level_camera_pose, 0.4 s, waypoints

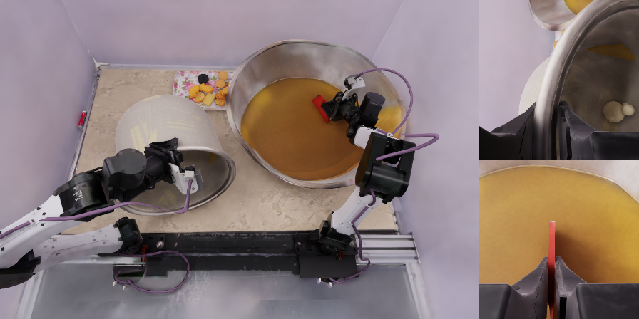R 343 837 647, -41 30 86, 91 19 37, 5. L -131 642 356, 61 35 71, 12 84 -53, 19. Camera 965, 4 89 45, 100 -4 0
R586709412459530586591519537005 L467660339561535571512584447019

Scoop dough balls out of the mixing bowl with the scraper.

R566687393464537586593509535000 L467660339561536571512584448000
